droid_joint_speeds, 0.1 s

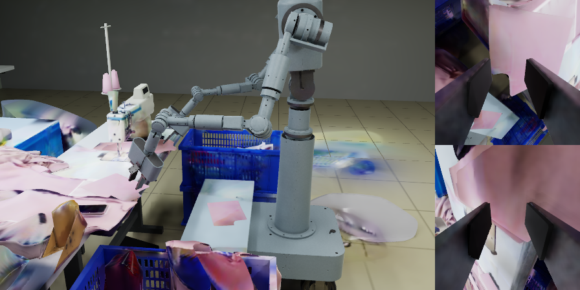R joints 133 -98 -107 -47 -7 45 107, 674 -110 369, 66 7 -75, -75 -9 -66, 41. L joints -111 -66 104 -78 -41 61 -59, 623 492 396, 42 -28 -86, 71 -49 51, 40. Base. Head 0 47. Camera 124 1910 1088, 11 -93 -34, -99 -12 0

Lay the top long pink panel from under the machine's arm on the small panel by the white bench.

[-0.14, 0.04, 0.08, -0.65, 0.26, 0.91, -0.36, 0.53, 0.00, 0.00, 0.00, 0.00, 0.00, 0.00, 0.00, 0.55, 0.000, 0.000, 0.00, 0.00, 0.00]
